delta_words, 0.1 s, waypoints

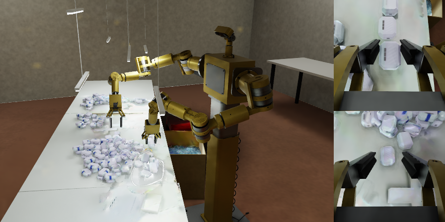R -340 794 1874, 8 76 -64, -99 0 -13, 55. L -99 822 1695, -8 82 57, 99 0 15, 42. Camera 851, 0 34 94, 100 0 0

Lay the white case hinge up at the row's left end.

R down 4 near 2 tipaway 0 open 1 L down 5 away 1 tipaway 0 close 42
